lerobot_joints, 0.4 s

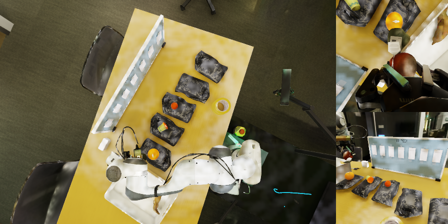R joints 26 31 1 -64 0 96 -6, 634 329 221, -2 4 -100, -54 84 4, 71. Camera 529 31 1432, 3 -6 -100, -89 -46 0
{"j1.pos": 26.4, "j2.pos": 31.2, "j3.pos": 1.1, "j4.pos": -64.4, "j5.pos": -0.2, "j6.pos": 96.2, "j7.pos": -5.5, "grip.pos": 82}

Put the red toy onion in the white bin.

{"j1.pos": 40.0, "j2.pos": 37.8, "j3.pos": 1.0, "j4.pos": -53.1, "j5.pos": -2.5, "j6.pos": 90.6, "j7.pos": 3.9, "grip.pos": 35}
